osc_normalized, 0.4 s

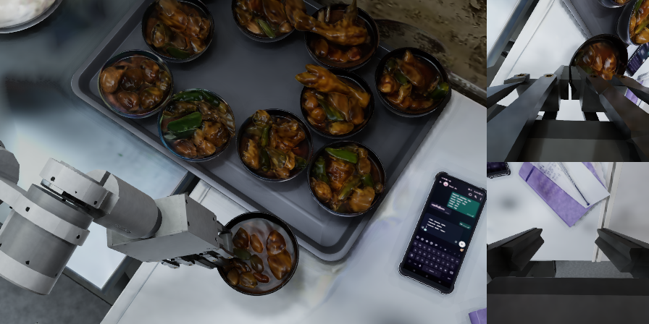R 406 -474 178, 3 1 -100, 0 -100 -1, 74. L 401 -13 96, 20 -25 -95, 60 -73 32, 3. Camera 236 -162 1043, 29 19 -94, 55 -84 0

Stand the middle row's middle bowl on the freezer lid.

[0.000, 0.000, 0.000, 0.000, 0.000, 0.000, -1.00, -0.043, -0.019, -0.084, 0.000, 0.000, 0.000, 1.00]
